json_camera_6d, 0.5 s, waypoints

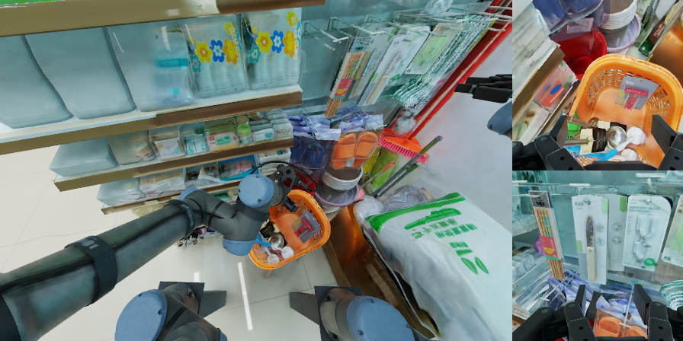R 577 -238 479, -51 -46 73, 84 -46 30, 53. L 105 101 672, 36 18 91, 71 58 -40, 87. Camera 1602, -1 -56 -83
{"right": {"position": [0.577, -0.238, 0.479], "rotation": [-0.191, -0.764, -0.616, 0.837, -0.455, 0.305], "gripper": 0.053}, "left": {"position": [0.105, 0.101, 0.672], "rotation": [0.606, -0.791, -0.079, 0.710, 0.583, -0.396], "gripper": 0.087}}

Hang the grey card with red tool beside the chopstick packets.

{"right": {"position": [0.577, -0.238, 0.479], "rotation": [-0.192, -0.764, -0.617, 0.837, -0.455, 0.304], "gripper": 0.054}, "left": {"position": [0.208, 0.188, 0.829], "rotation": [0.689, -0.710, -0.142, 0.589, 0.664, -0.460], "gripper": 0.088}}
